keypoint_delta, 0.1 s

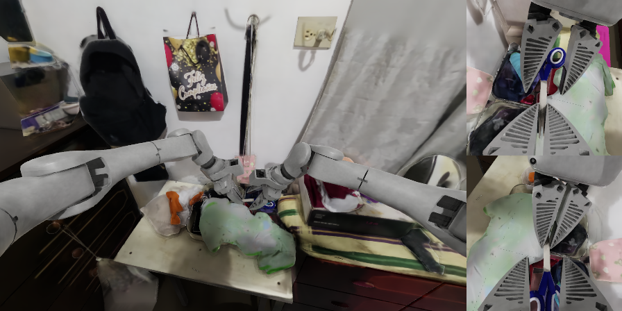R 74 614 528, -42 87 26, -4 -31 95, 62. L 27 621 532, 47 88 6, 2 5 -100, 11. Base. Camera 766, 0 59 81, 100 0 0

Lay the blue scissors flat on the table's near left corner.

R503490497499501494499499503 L500500500500499510500500491 B500500500
